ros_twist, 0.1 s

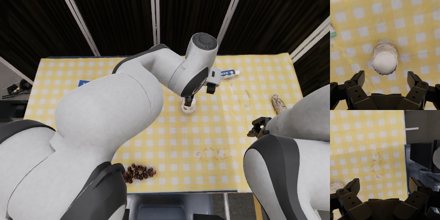R 325 -257 309, -4 1 -100, -100 0 4, 85. L 577 -87 137, 0 1 -100, -99 14 0, 75. Camera 220 -5 853, 37 2 -93, 7 -100 0

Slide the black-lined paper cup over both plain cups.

right_twist: {linear: {x: 0.000, y: 0.000, z: 0.000}, angular: {x: 0.00, y: 0.00, z: 0.00}}
right_gripper: {position: 0.085}
left_twist: {linear: {x: -0.050, y: 0.144, z: -0.012}, angular: {x: 0.01, y: 0.02, z: 0.00}}
left_gripper: {position: 0.075}
